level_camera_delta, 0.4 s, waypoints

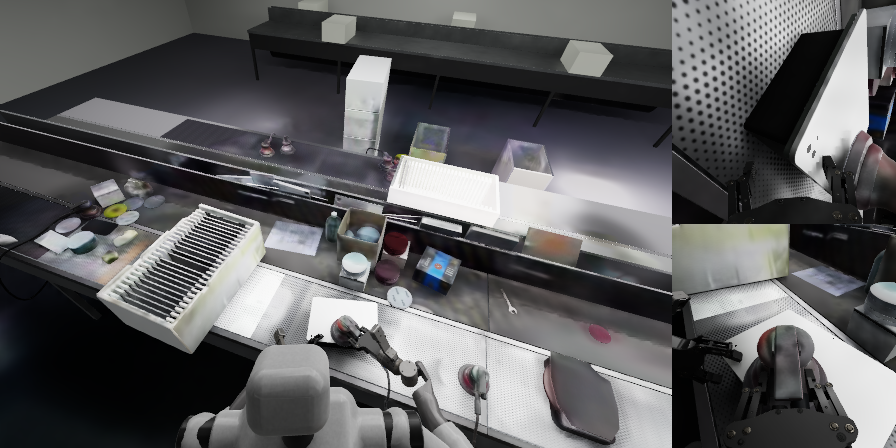R 101 1120 498, -68 27 68, 70 -4 71, 39. L -43 1219 489, 50 64 59, 41 -77 49, 72. Camera 1286, 2 72 70, 100 -3 0

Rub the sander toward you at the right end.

R491512504502500501461 L494518495500500500500
